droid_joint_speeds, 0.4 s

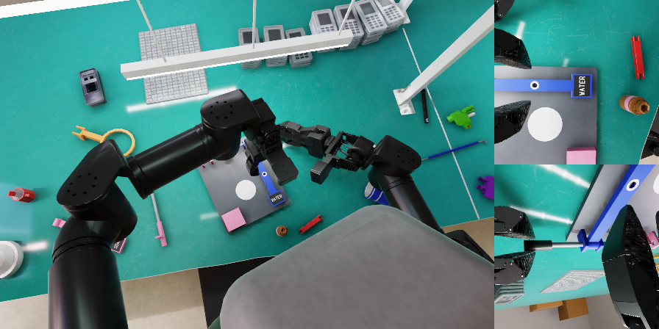R joints -4 -22 5 -80 59 -42 23, 485 -119 39, 60 67 -43, 49 12 86, 15. L joints -67 17 -90 -82 -16 -8 -81, 361 -44 70, -20 -5 -98, -24 97 0, 43. Camera 168 51 861, 27 -6 -96, -21 -98 0

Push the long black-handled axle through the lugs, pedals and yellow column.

[0.01, 0.01, 0.00, -0.01, 0.01, 0.01, 0.00, 1.00, -0.01, 0.01, -0.01, -0.01, 0.01, 0.00, 0.01, 0.52]
